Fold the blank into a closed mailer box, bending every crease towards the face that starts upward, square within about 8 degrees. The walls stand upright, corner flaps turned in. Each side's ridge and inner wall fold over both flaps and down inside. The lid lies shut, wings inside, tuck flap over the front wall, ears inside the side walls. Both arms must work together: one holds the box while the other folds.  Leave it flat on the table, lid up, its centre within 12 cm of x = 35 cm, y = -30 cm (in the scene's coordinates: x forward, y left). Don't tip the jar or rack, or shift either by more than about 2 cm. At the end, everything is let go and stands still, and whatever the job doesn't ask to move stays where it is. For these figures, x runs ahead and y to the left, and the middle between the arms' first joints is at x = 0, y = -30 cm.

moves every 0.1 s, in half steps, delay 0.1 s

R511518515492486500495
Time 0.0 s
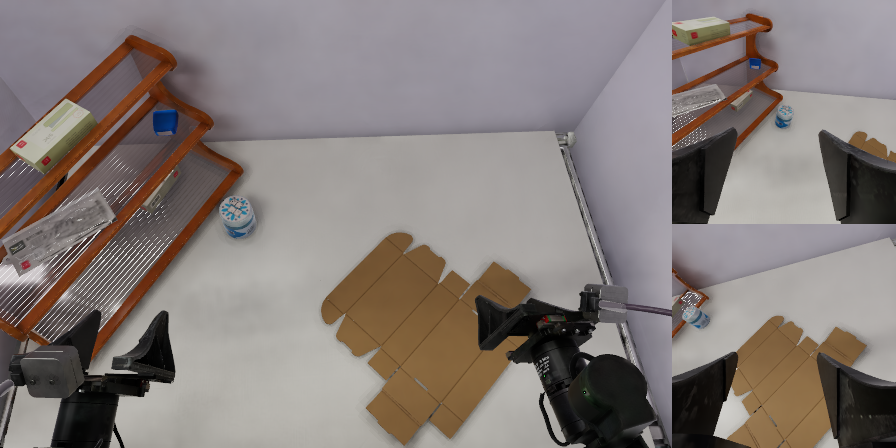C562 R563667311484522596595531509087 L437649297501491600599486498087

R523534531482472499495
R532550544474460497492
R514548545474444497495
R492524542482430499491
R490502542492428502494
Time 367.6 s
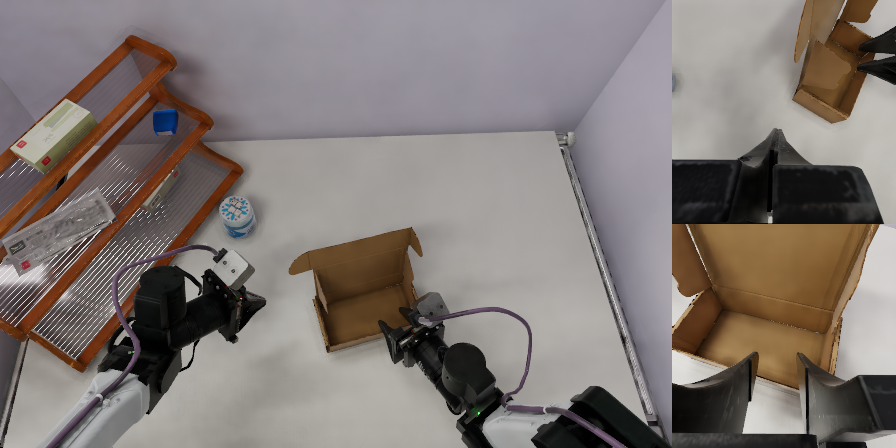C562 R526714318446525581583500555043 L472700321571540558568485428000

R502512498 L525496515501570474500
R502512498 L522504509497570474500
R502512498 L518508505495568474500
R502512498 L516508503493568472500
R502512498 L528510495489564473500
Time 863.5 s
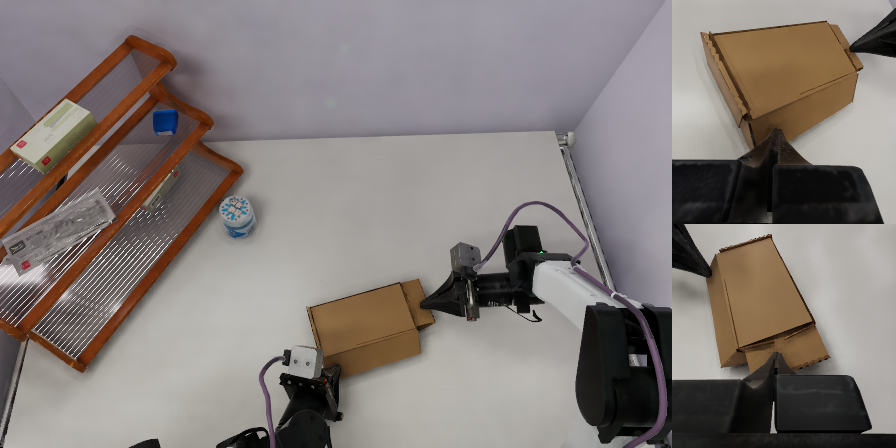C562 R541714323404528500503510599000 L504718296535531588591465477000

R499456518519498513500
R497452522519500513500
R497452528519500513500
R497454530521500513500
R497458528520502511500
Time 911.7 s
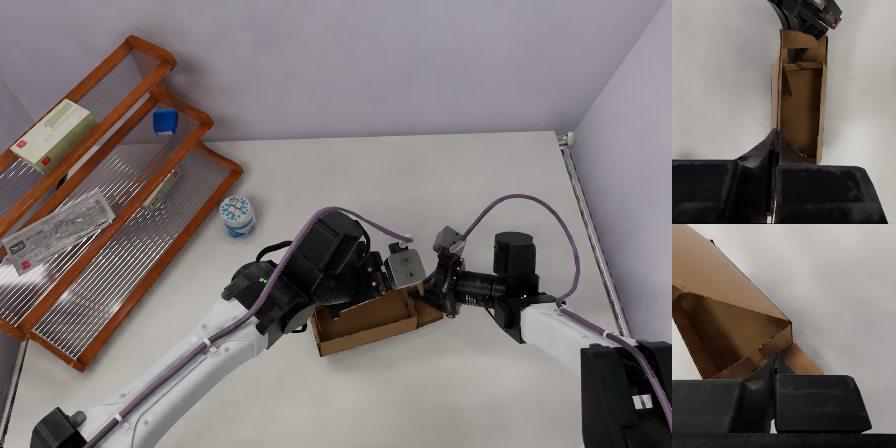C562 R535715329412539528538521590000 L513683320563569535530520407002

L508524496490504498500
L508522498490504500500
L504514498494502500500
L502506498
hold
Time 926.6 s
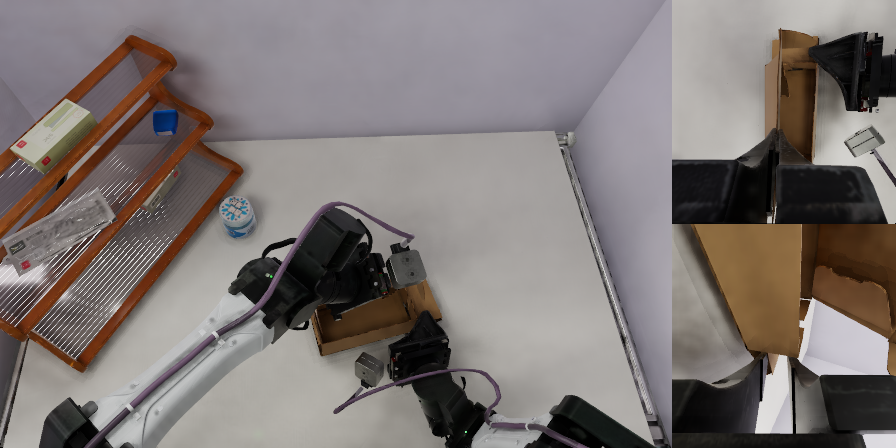C562 R540718317475540588495408540024 L514686319564571531528516405002

R502502496
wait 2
R500498502
R498498504
R498498506
R498498508
R498498510
R497498512
R495498514
R495498516
R493498518
R491498520
R489496520
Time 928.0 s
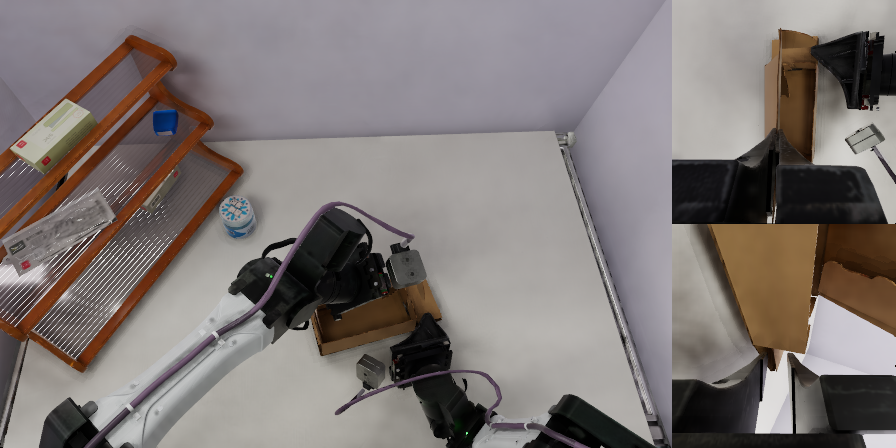C562 R541720316476541588494409541024 L514686319564571531528516405002

R487494521
R485490521
R483488521
R483486521
R481486519
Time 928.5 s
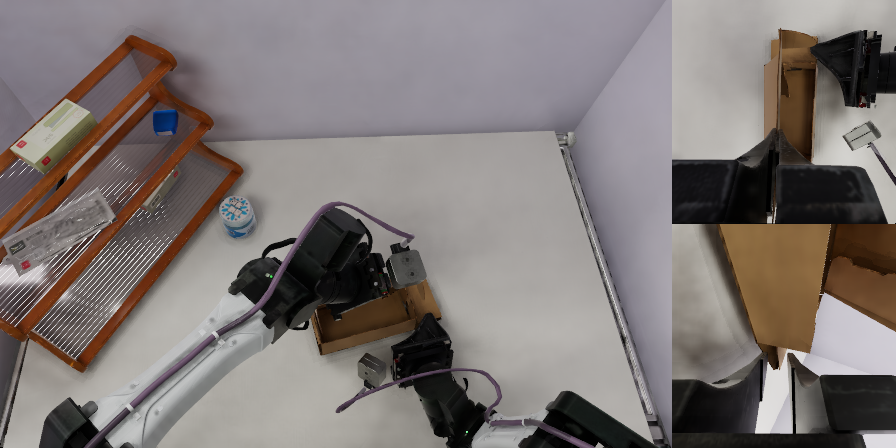C562 R542721317477542588493409542024 L514686319564571531528516405002

R483488519
R485490515
R492496508
hold
hold
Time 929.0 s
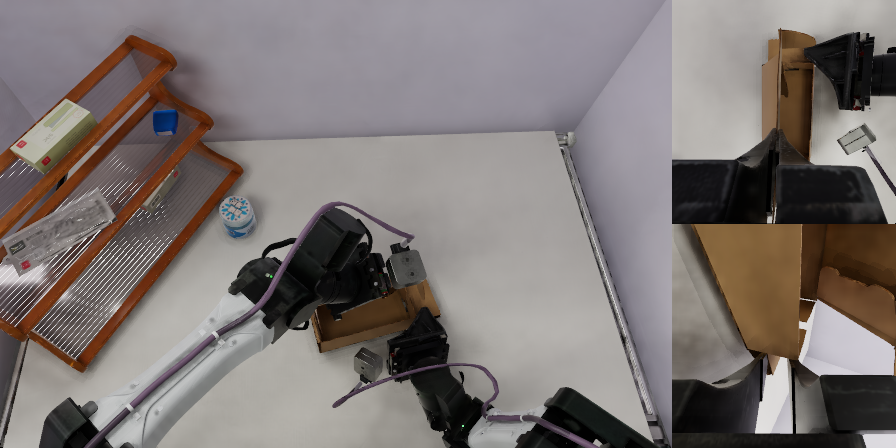C562 R540719319475540588494409540024 L514686319564571531528516405002

hold
R500498502
R500496502
R500496502
R502496500
R502498502
R502498504
R502498506
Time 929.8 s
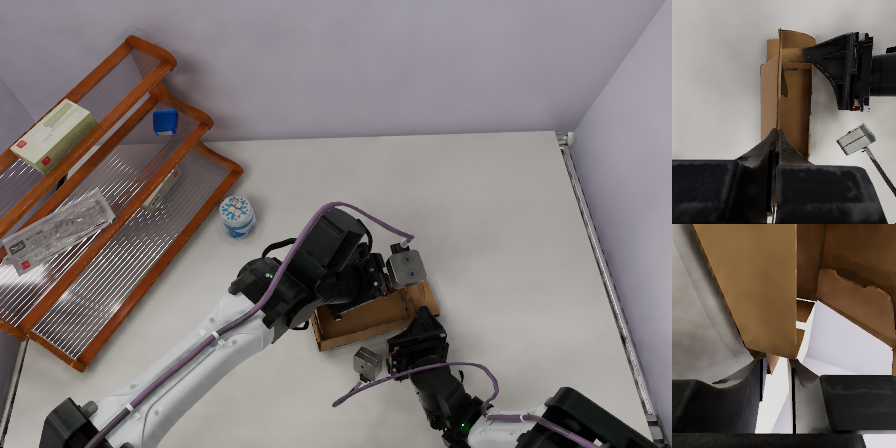C562 R539719319475540588494409540024 L514686319564571531528516405002

R500498506
R500500504
R502504504
R502506502
R504508500
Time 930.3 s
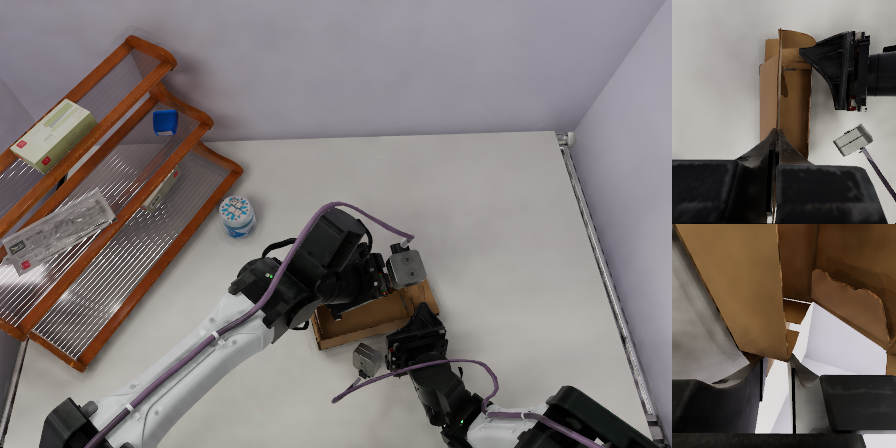C562 R539718321474539588495408539024 L514686319564571531528516405002

R502506498
R502504498
R502504498
R504504498
R502504498
R502504498
R502504498
R504504498
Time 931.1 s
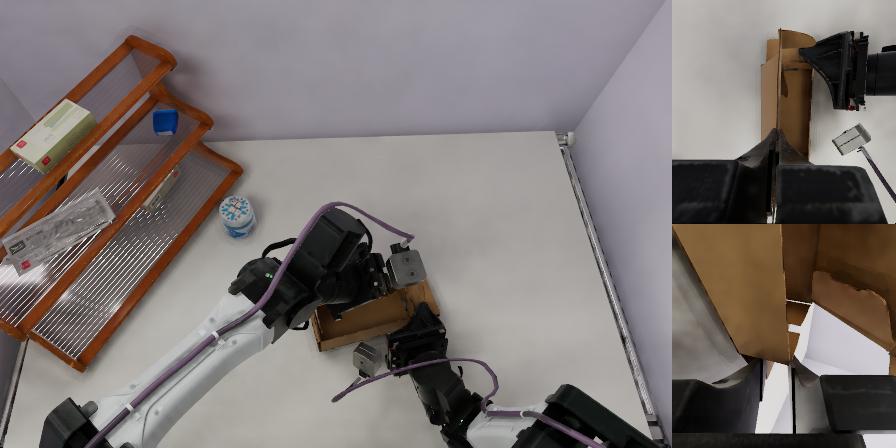C562 R539718321475540588495408540024 L514686319564571531528516405002

hold
hold
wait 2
R500502500498498500495
R500504498498496500495
R500504498498496500491
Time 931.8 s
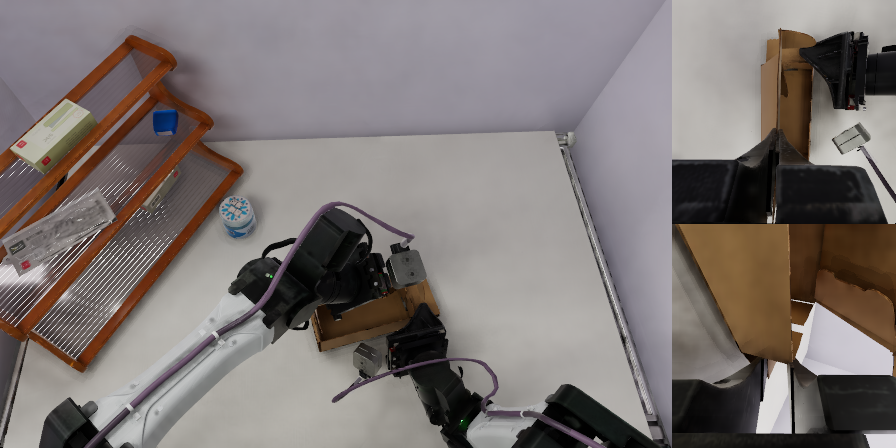C562 R539719321475541588494409541021 L514686319564571531528516405002

R498504496498494500494
R498504494498500508490
R500504492495506514494
R500504492495506514500
R502502494497506512500
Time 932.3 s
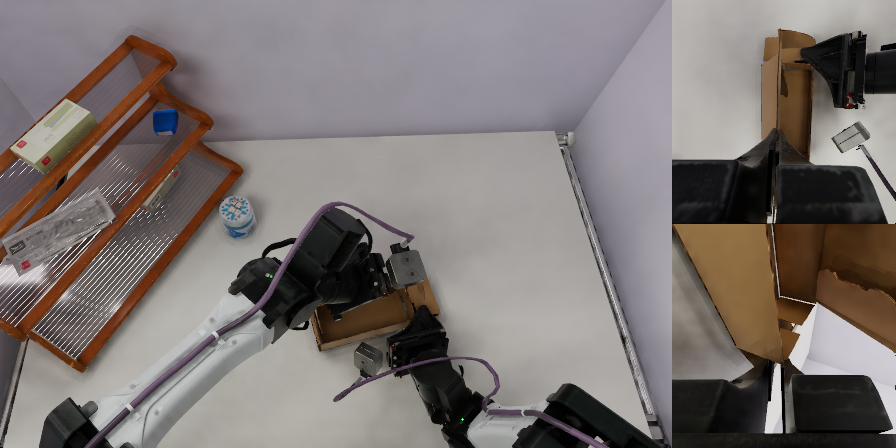C562 R539719321474541587495409542009 L514686319564571531528516405002

R502498494497510520500
R504494496499514530500
R504490496498520540500
R506484498500522546500
R506480498504526546500
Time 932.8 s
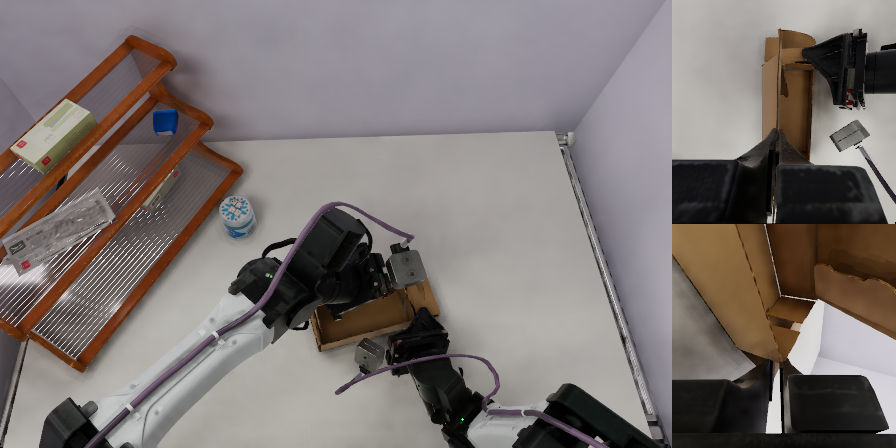C562 R539720321474541587507411544007 L514686319564571531528516405002

R508476500506530546500
R508476500508532544500
R506476498508532544500
R504476500506532542500
R504478502504532542500
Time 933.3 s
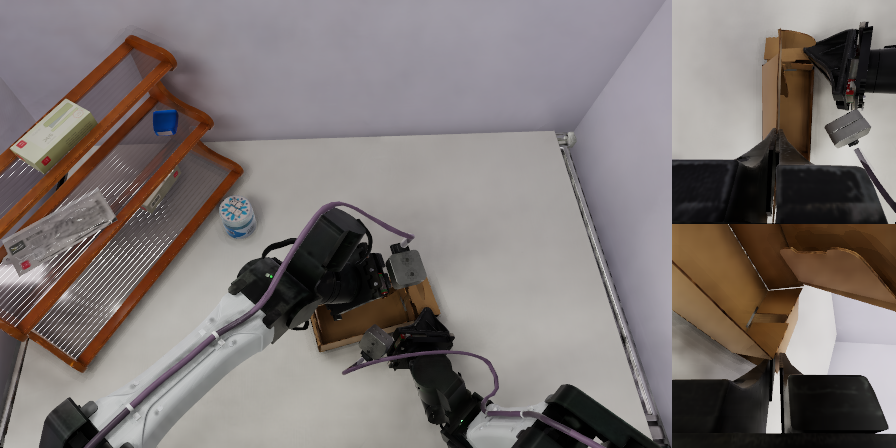C562 R541718321481536591532414541007 L514686319564571531528516405002

R504476504504534542500
R502476504502534540500
R502480500503524530500
R502484498501516522500
R502490496501510514500
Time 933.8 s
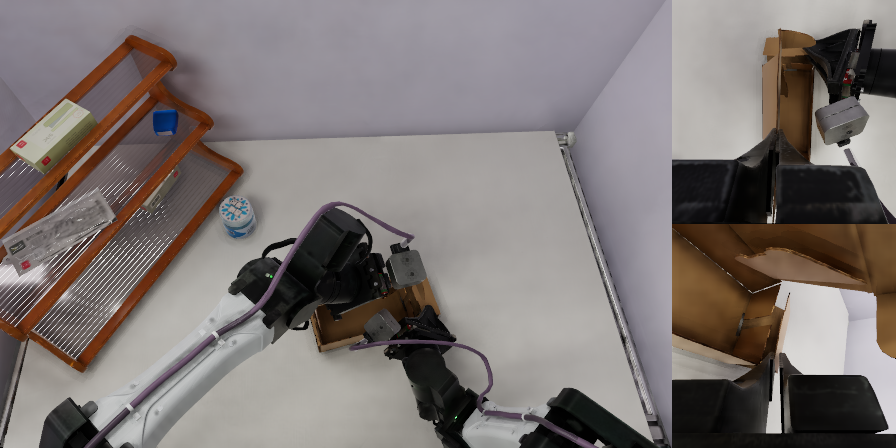C562 R541716322489533594552421534007 L514686319564571531528516405002

R500492496502508510500
R498490498504506508500
R498488498504504506500
R496488500504504506500
R496490500
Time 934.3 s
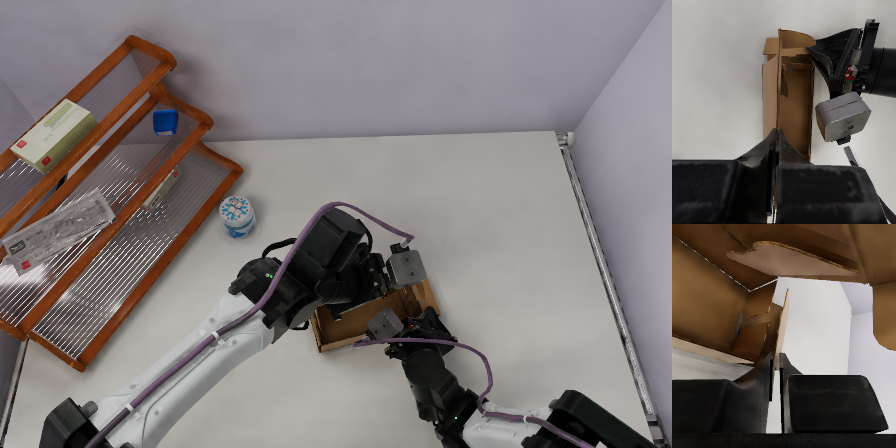C562 R542716321491533594556424532007 L514686319564571531528516405002

R498494502
hold
hold
hold
R500500500500500500495
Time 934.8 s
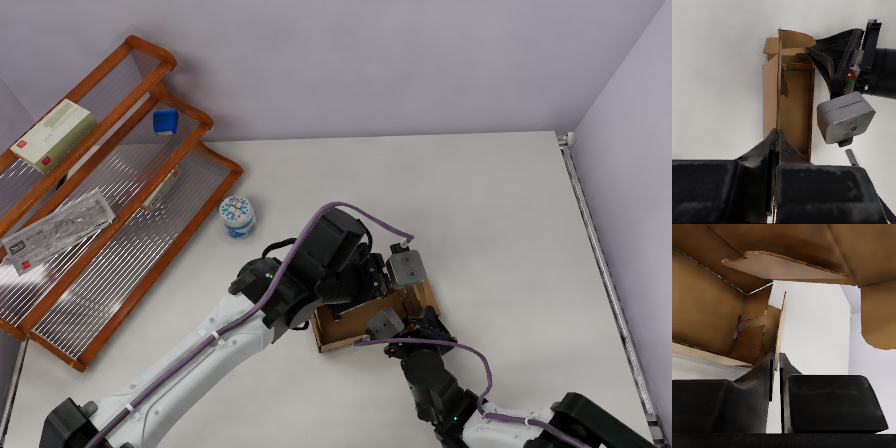C562 R541715321491531595558424530007 L514686319564571531528516405002

R500500500500498500495
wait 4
R500500500500498500504
hold
hold
hold
R498502500502500498500 L500500504
R498504500506504498500 L498500506
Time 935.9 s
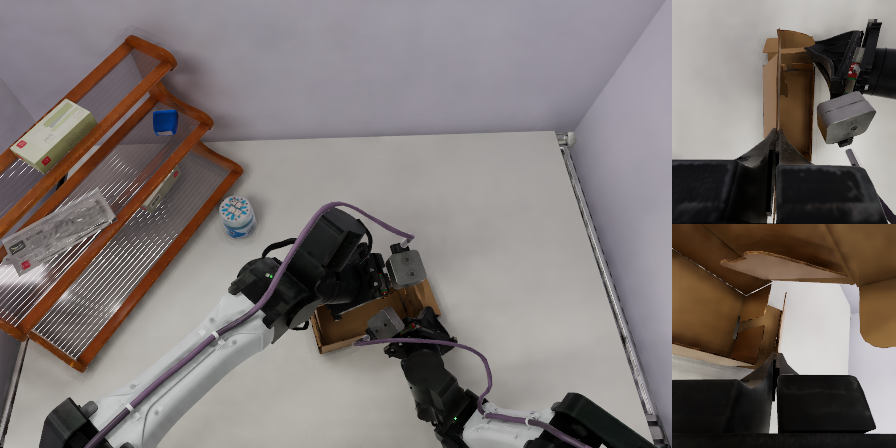C562 R541715321491531595558424530002 L514686319564571531528516405002

R498506500508506498500 L498500510
R500512498508508498500 L497500512
R500516494508508496500 L497500514
R502514494508510498500 L497500516
R502512494508510498500 L497498518
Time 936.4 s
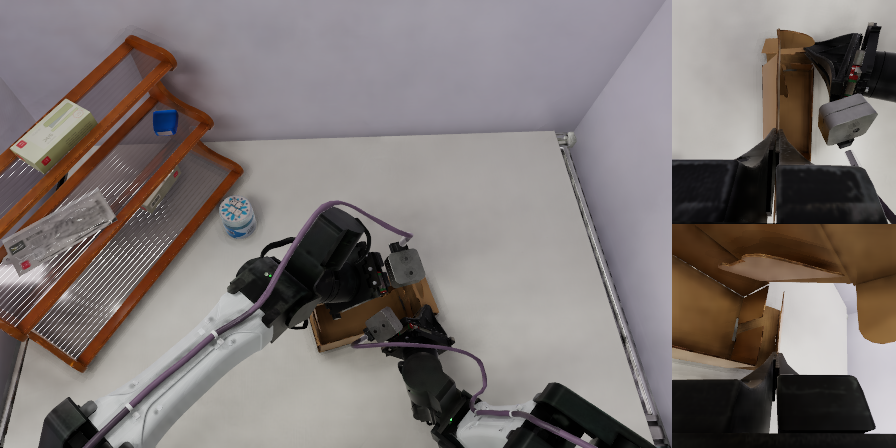C562 R540715322493526596560424525002 L514686320563571531529516405002

R504512494506510498500 L499498520
R506510494504508496500 L499498520498502498500
R506510494502508496500 L501500520
R506510494500506496500 L501498522494502498500
R506510494500506496500 L501498524492502498500
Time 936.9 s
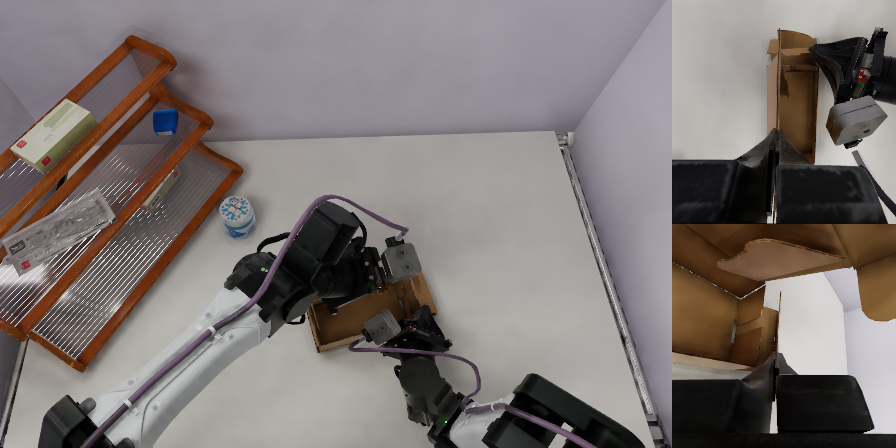C562 R540715322495523597561424521001 L513686322564570532529516406002

R504512494498504496500 L501500520492502498500
R504508496 L499498518490502498500
R502504498 L499498516490504498500
L499498516490504498500
L497500518490502498500
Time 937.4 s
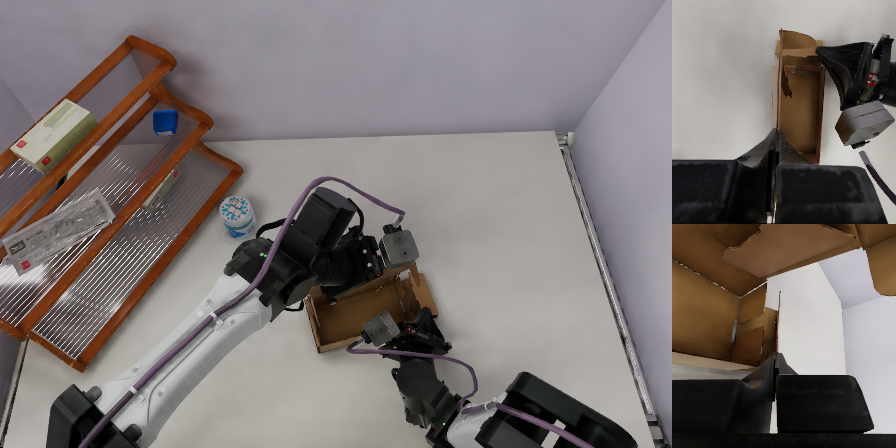C562 R541716322498523597560423520001 L512685325564571529530512405002

L497502516488502497500
L497502516490502498500
L497504518488504497500
L497504518488504495500
L497502516490504498500
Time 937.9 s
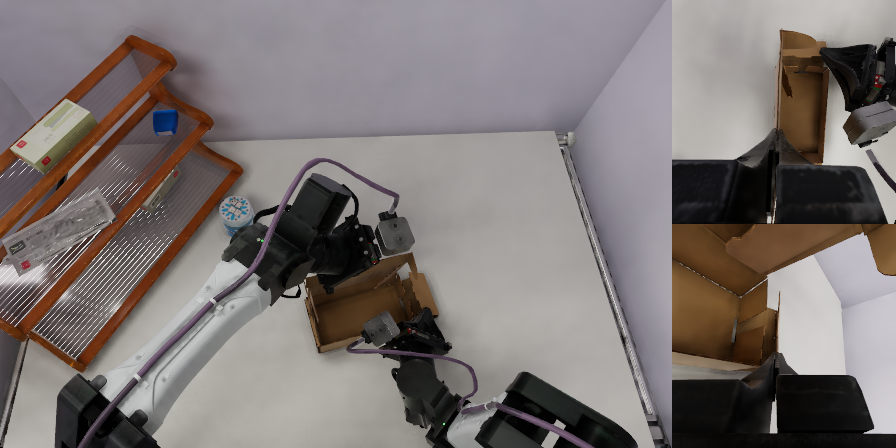C562 R541716322498523597560423520001 L511684328565571527530508405002

L500504510492504498500
L502502504494504498500
L502504500494504498500
L502504500494504498500
L502504502494504498500
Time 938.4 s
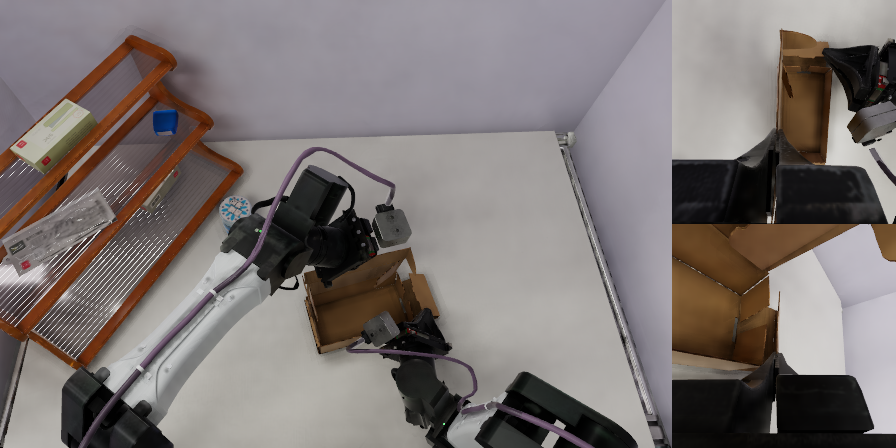C562 R541717321498524597560422520001 L511684329566571526530506405002

L504504500494504498500
L504504500
L504504500
hold
hold
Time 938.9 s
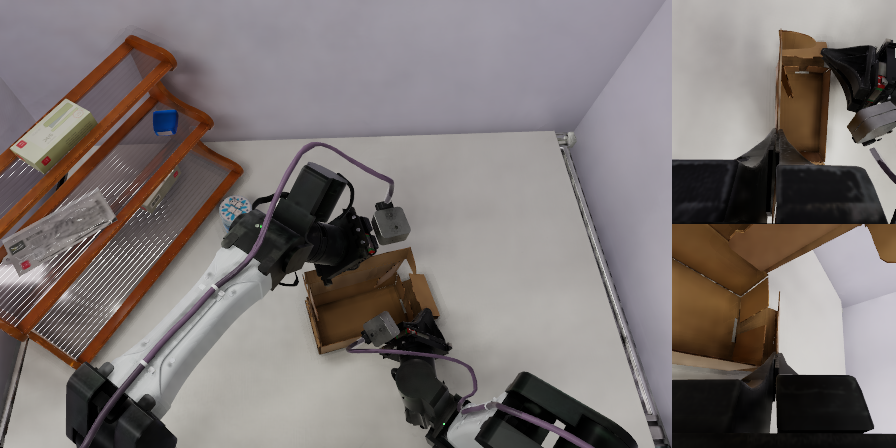C562 R541717321498524597560422520001 L511685330566571523529504404002

hold
hold
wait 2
R500498496 L500500498486500495500
R502498490 L500500496470500491500
R505498484 L502500494459500488500
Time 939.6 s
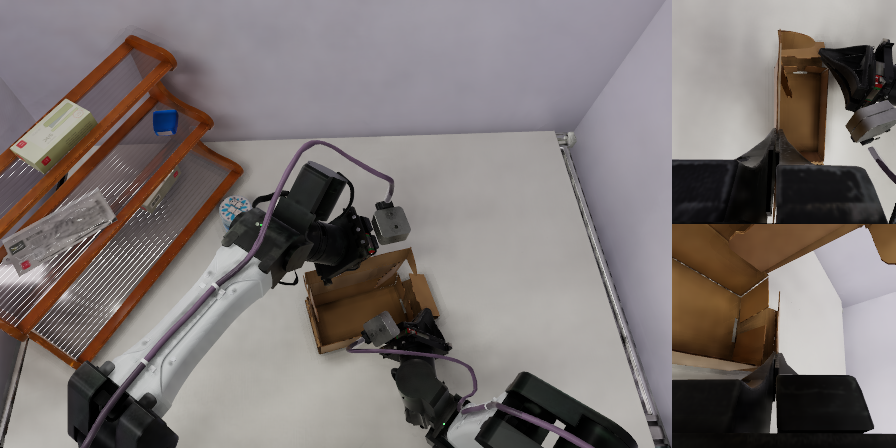C562 R541717321498524597560422520001 L511685330567571521528501404002

R507498478 L500504490451498486500
R509498474 L499506482449498486500
R515502471 L499504478449498486500
R519504475 L497502482458498490500
R517506479 L497502488466498492500
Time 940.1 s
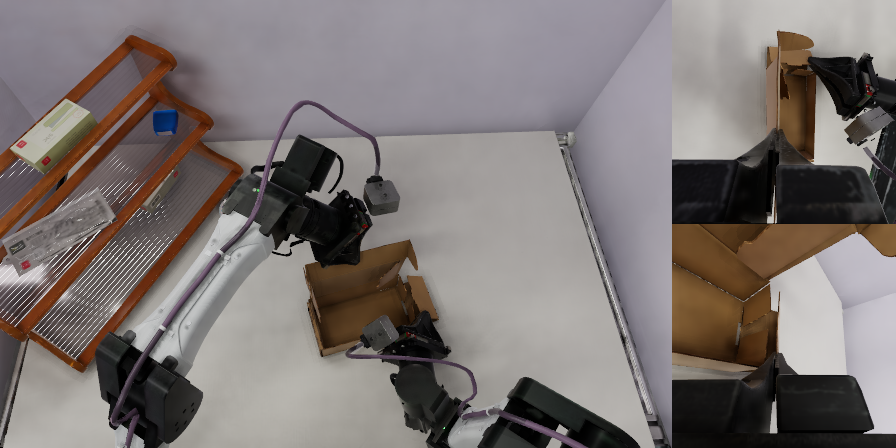C562 R540716320497523597560423520001 L511685332573568505528477407002

R517504485 L496502490474500495500
R517504485 L494502492480500497500
R517504487 L494502496484498499500
R517504487 L492502496486498499500
R513502489 L492504500488498499500
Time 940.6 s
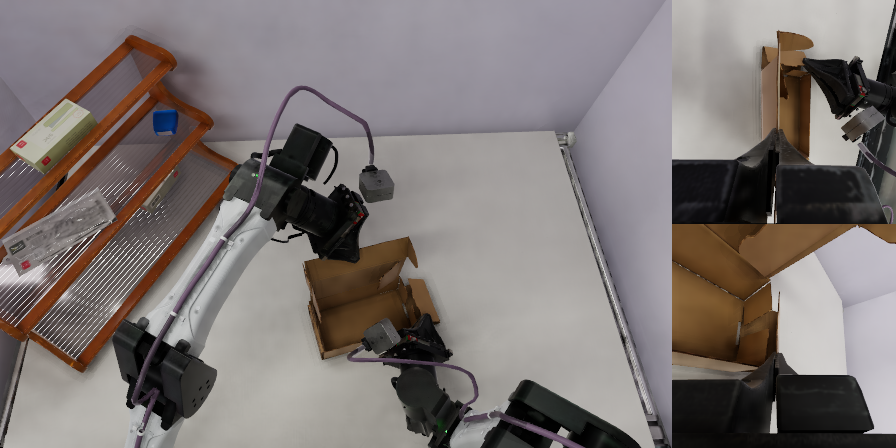C562 R541716318497523597560423521001 L511685333575566498527467409002

R508500494 L492506498490498500500
R504498498 L492506496490498502500
L494506494492498502500
L494506494492498502500
L494506494494498502500
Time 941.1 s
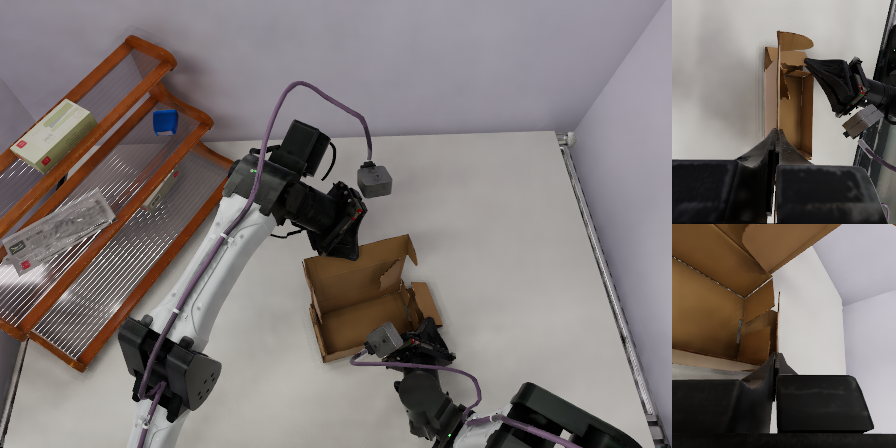C562 R542717317497524597560423521001 L511685334576565497527465410002

L494506494494498502500
L494508494494498504500
L494508494494498504500
L494508494494498504500
L496506494
L498506496
L498506496
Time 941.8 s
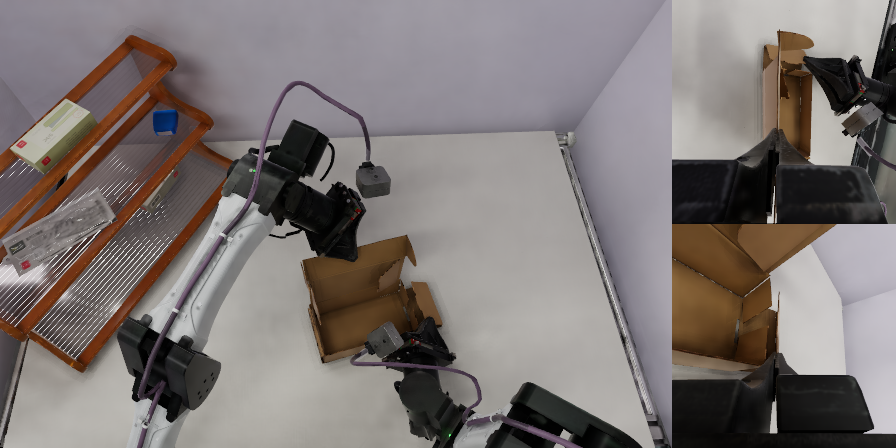C562 R542716317497523597560423520001 L510685333575566496527464411002

L500506498
L500504500
L500504500
L500504500
hold
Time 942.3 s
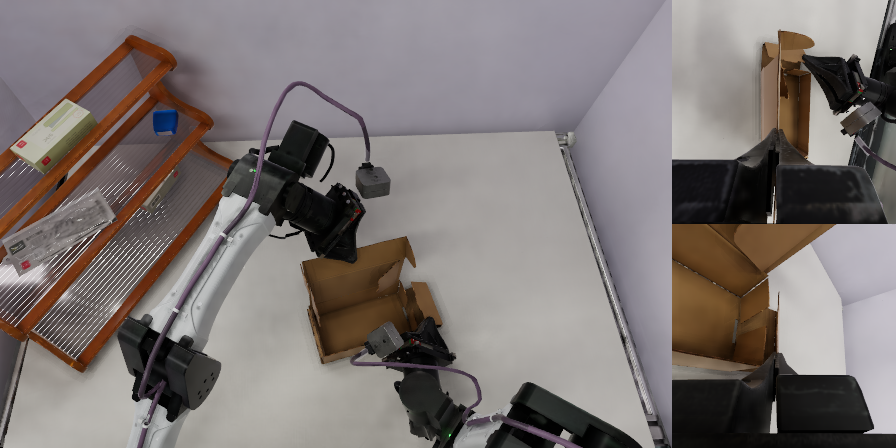C562 R542716317497523597560423520001 L510685333575566495528463411002

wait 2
L500502504504500500500
L498502506
L498502510508500502500
L500500500500500500500
hold
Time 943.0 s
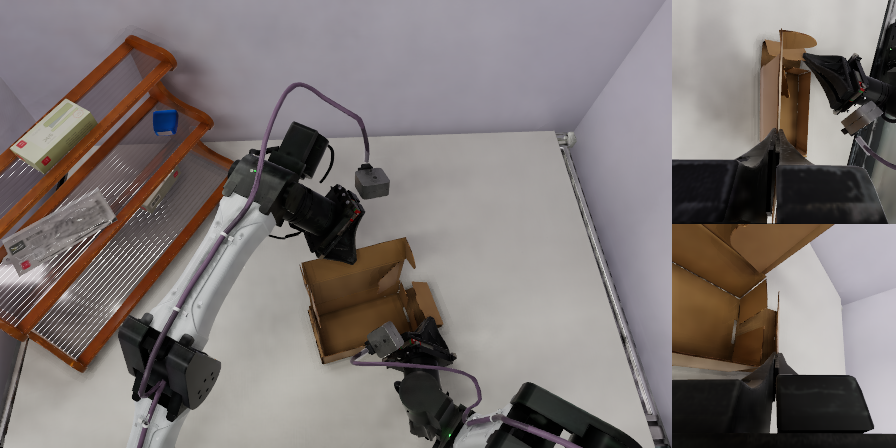C562 R542716317498523597560423520001 L510686333575566495528462412002

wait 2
L500496500506500500500
L502494498512502503500
L500494502516502503500
L498494510520500505500
L493494516522500507500
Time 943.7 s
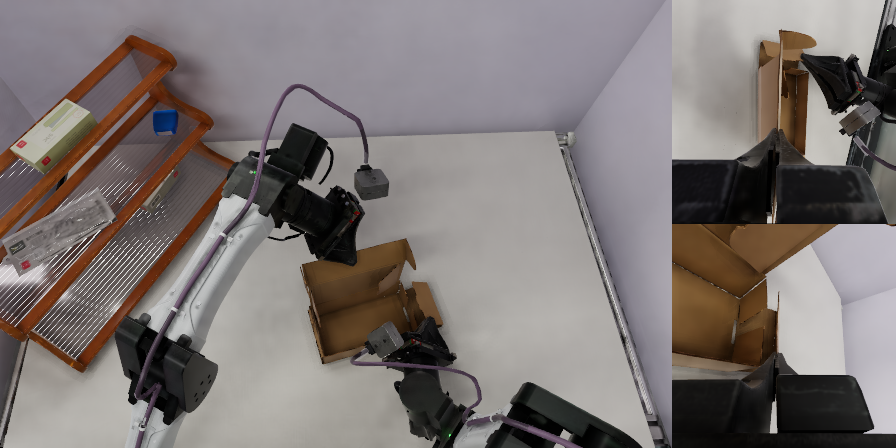C562 R542716317498523597560423520001 L510686332576565495528461412002

L491494520524500509500
L491496522526500509500
L491498524528500509500
L491498526528500509500
L489500528528500511500
